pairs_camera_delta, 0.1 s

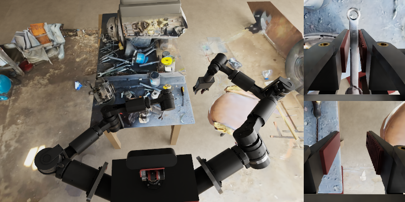R 340 -63 1345, 2 31 95, 100 -8 0, 39. L 95 43 1302, 6 25 97, 92 35 -15, 12. Camera 1271, -2 -50 -87

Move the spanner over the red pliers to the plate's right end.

R: position x=+0 y=+0 z=+0 rotation rx=+0.0 ry=+0.0 rz=+0.1 grip=+2 | L: position x=+39 y=+19 z=+31 rotation rx=+1.4 ry=+4.6 rz=+8.1 grip=-12
